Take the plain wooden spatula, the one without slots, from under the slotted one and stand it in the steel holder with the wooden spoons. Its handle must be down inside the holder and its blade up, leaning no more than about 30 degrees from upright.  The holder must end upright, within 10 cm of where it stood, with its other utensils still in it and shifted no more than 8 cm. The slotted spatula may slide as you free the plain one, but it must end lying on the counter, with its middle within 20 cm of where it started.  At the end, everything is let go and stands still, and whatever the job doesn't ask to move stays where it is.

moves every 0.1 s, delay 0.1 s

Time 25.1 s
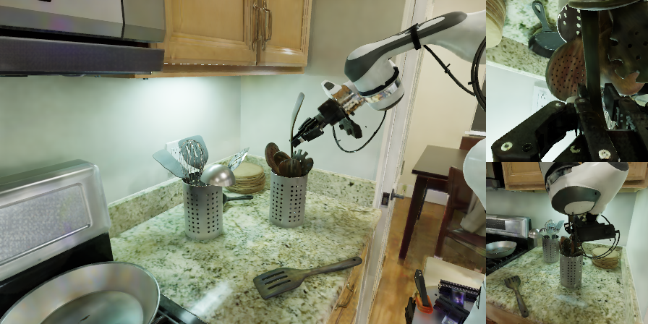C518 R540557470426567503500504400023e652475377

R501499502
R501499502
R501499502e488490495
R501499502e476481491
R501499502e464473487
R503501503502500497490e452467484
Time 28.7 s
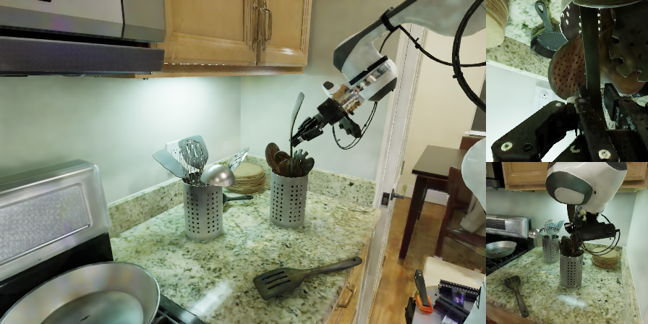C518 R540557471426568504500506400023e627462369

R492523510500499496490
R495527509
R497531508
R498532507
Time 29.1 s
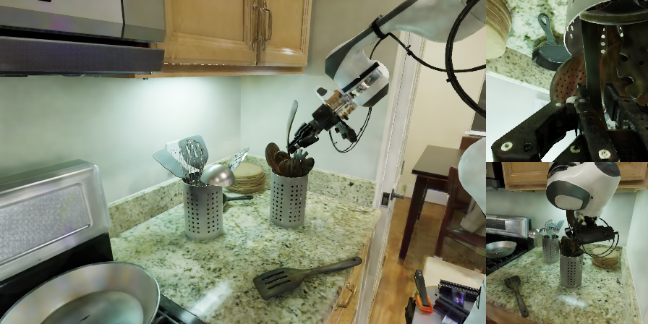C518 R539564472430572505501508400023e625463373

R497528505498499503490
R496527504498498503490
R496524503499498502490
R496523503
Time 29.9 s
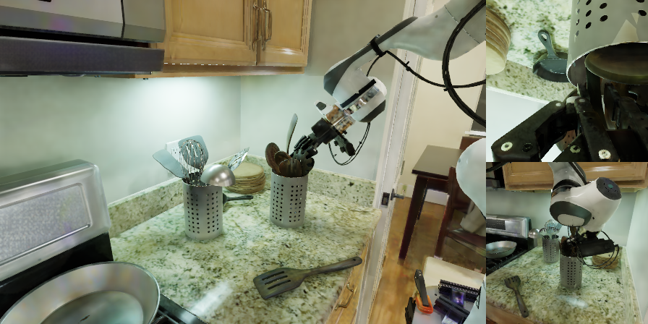C518 R539574474430571505499506400023e630468381

R497519502
R497517501
R497514501
R497512501
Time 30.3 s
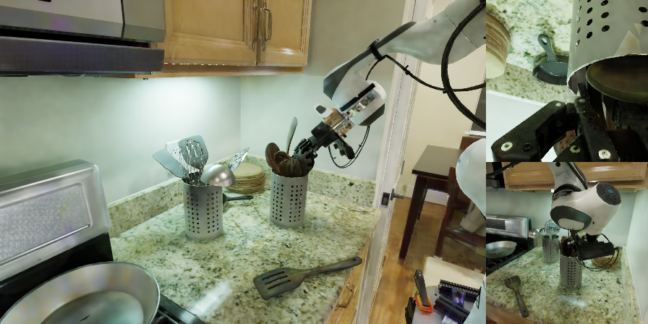C518 R539577474429571505499506400023e631469383

R497510501
R497510501
R496508501
R497505502
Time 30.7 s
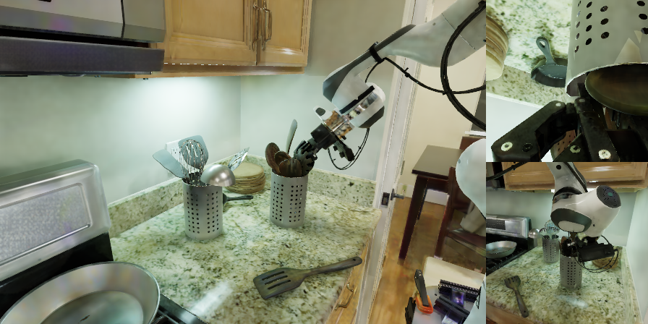C518 R539579474430571504501507400023e632470384

R498501503
R499498504
R500497503
R500497501
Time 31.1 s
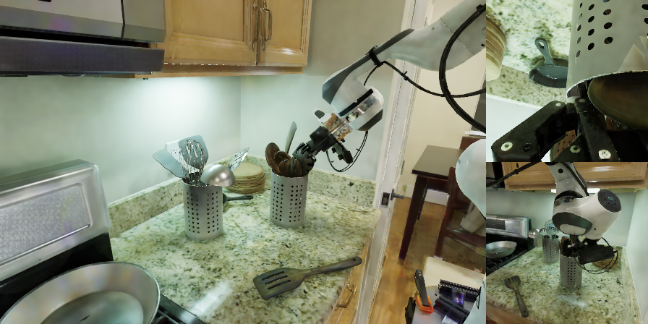C518 R539580474429570504502507400023e632472386

R500498500
hold
hold
hold
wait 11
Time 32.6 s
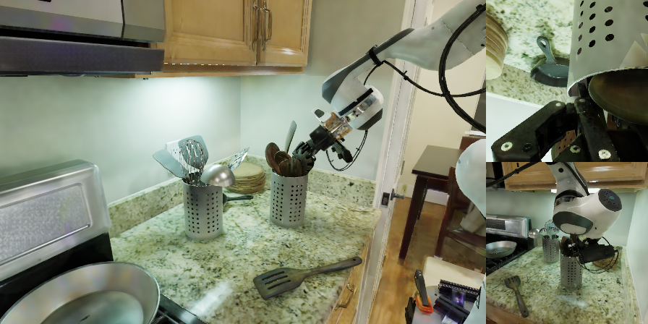C518 R538579475429570504502507400023e632472386

hold
hold
hold
hold
R500500499499500500516
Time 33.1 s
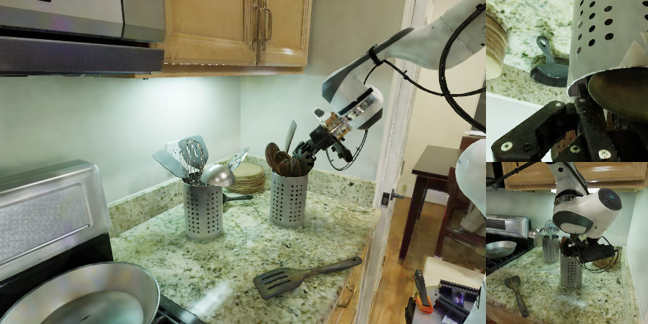C518 R538579475429571504502507400023e632472385

R500500499499500500516
R506493499499501500516
R512487500500501500508
R526468501
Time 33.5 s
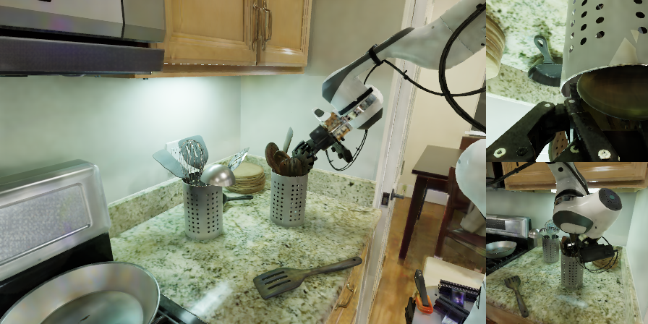C518 R539579474429571503502506400039e632471384

R538450499
R544437497
R546431496
R532452495
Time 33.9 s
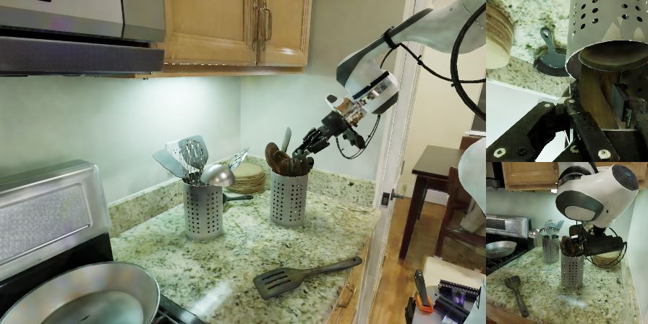C518 R548565475428569503501506400039e632466375

R517475496
R504494496
R498500496
R498501498
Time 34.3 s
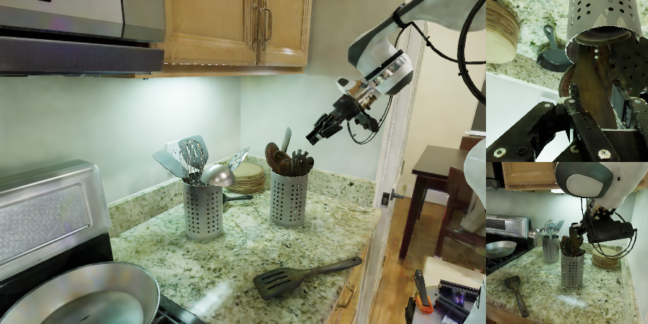C518 R555556474430571503501505400039e627461366

hold
hold
hold
hold
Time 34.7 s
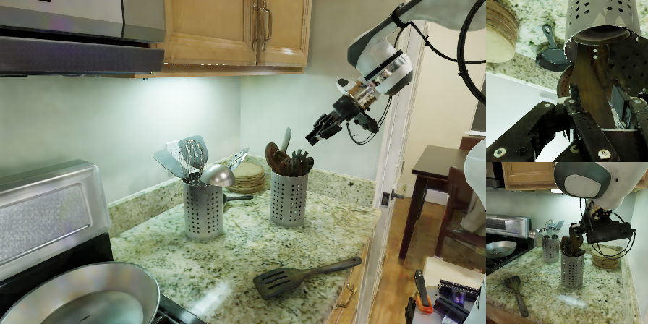C518 R555556474430571503501506400039e626460366

hold
hold
hold
hold
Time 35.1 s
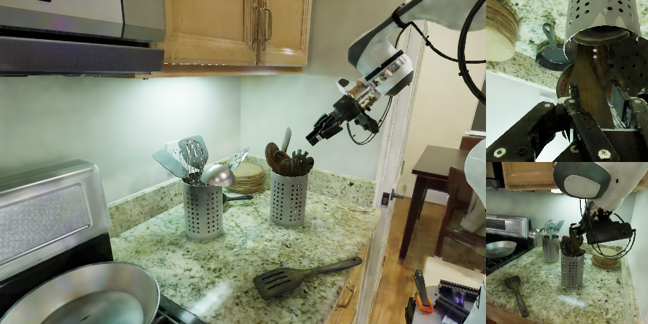C518 R555556473429571503502507400039e626460366

hold
hold
hold
hold
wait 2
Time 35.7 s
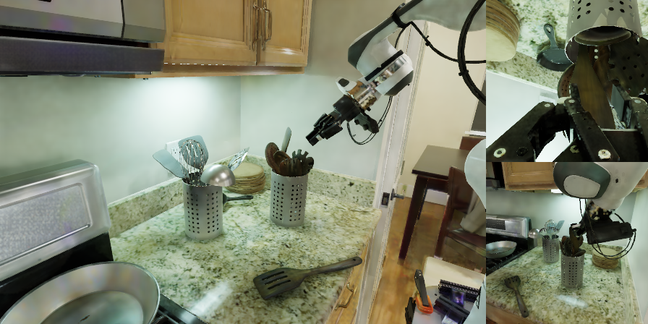C518 R555556474429571504501507400039e626460366

hold
hold
hold
hold
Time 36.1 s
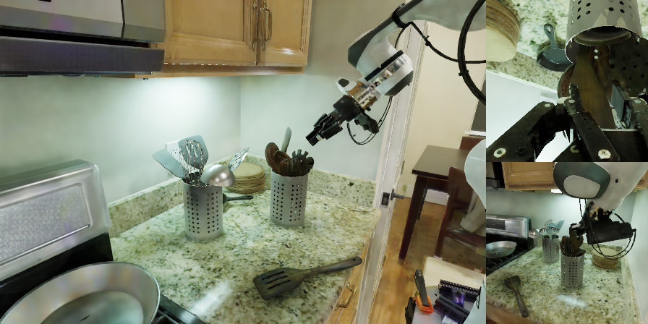C518 R555556474429571504501507400039e626460366

hold
hold
hold
hold
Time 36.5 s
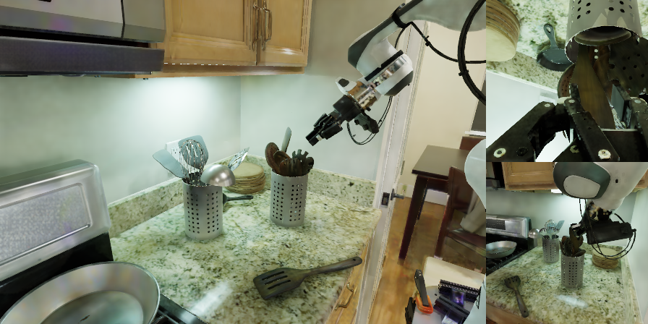C518 R555556474429571504501507400039e626460366

hold
hold
hold
hold
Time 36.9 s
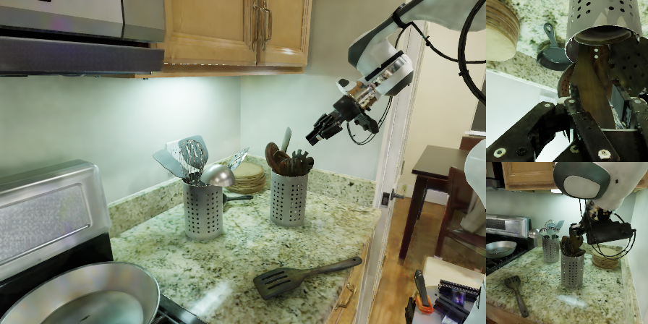C518 R555556474429570504501507400039e626460366

done
